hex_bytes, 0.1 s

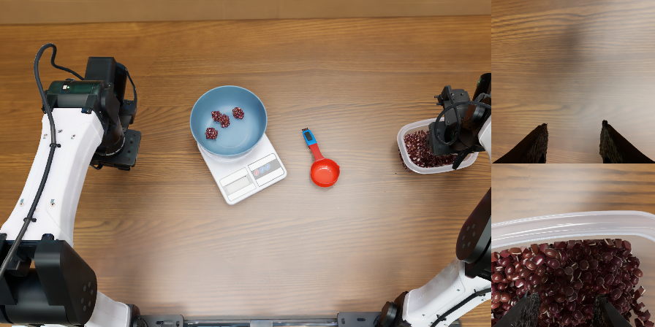R 404 837 347, 2 96 26, 100 -4 6, 30. L -268 735 273, -21 98 2, 97 21 -11, 32. Camera 904, -2 94 34, 100 2 0

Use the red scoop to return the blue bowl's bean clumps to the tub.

82880F79A7E28457FAA98800800800800800800A4F
